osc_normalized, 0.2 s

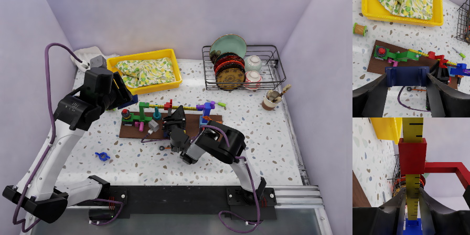R 366 -14 106, 99 13 -1, 2 -3 100, 18. L 288 199 323, 80 -5 -60, 19 -92 33, 56. Camera -159 8 966, 49 -1 -87, 0 -100 1

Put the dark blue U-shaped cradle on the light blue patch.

[-0.004, -0.022, -0.005, 0.000, 0.000, 0.000, 0.94, 0.000, 0.000, 0.000, 0.000, 0.000, 0.000, 0.04]
